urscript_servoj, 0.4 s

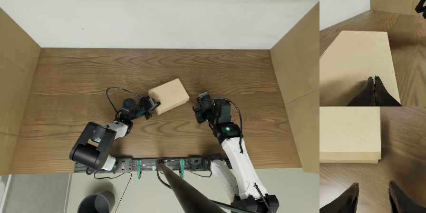R joints 5 55 38 -29 -15 -16, 283 -187 165, 63 31 -71, 43 -90 0, 35. L joints -23 96 26 52 40 13, 312 10 121, 43 -86 -26, -90 -45 -1, 0. Camera 38 33 903, 32 -4 -95, -1 -100 3
servoj([0.0914, 0.9633, 0.6612, -0.5040, -0.2534, -0.2766]) # right
rq_move(163) # right
servoj([-0.3979, 1.6772, 0.4500, 0.8994, 0.6972, 0.2263]) # left
rq_move(255) # left

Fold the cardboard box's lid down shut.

rq_move(162) # right
servoj([-0.4012, 1.6435, 0.4468, 0.8985, 0.6853, 0.2228]) # left
